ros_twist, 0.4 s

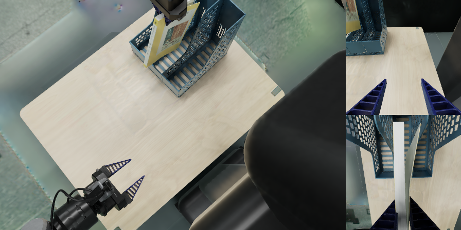R 463 -138 320, 1 -4 -100, -100 -5 -1, 18. L 223 181 192, 0 -93 -37, -100 0 1, 59. Camera 170 86 978, 13 -11 -99, -65 -76 0

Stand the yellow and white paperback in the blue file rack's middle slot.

right_twist: {linear: {x: 0.002, y: -0.129, z: -0.148}, angular: {x: -0.56, y: -0.03, z: 0.00}}
right_gripper: {position: 0.000}
left_twist: {linear: {x: 0.000, y: 0.000, z: 0.000}, angular: {x: 0.00, y: 0.00, z: 0.00}}
left_gripper: {position: 0.060}
